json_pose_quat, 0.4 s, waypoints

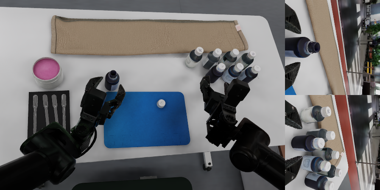R 509 -237 83, 82 -34 -46, -38 -93 0, 60. L 512 139 58, 84 -39 -37, -42 -91 0, 62. Camera 147 209 855, 36 -20 -91, -8 -98 18
{"right": {"position": [0.509, -0.237, 0.083], "rotation": [0.099, 0.837, -0.166, 0.512], "gripper": 0.060}, "left": {"position": [0.512, 0.139, 0.058], "rotation": [0.120, 0.807, -0.179, 0.550], "gripper": 0.062}}

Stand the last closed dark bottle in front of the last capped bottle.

{"left": {"position": [0.473, 0.122, 0.072], "rotation": [0.101, 0.877, -0.046, 0.467], "gripper": 0.056}}
